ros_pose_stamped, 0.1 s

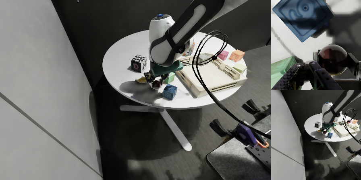R 587 229 30, -2 1 -100, 17 98 0, 53. Camera 146 532 534, 65 -26 -71, -43 -90 -7
pose: {position: {x: 0.5868, y: 0.2293, z: 0.0296}, orientation: {x: -0.087, y: -0.996, z: -0.002, w: 0.008}}
gripper: {position: 0.0528}

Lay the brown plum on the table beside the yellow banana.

pose: {position: {x: 0.5852, y: 0.2288, z: 0.0307}, orientation: {x: -0.088, y: -0.996, z: 0.003, w: 0.004}}
gripper: {position: 0.0132}
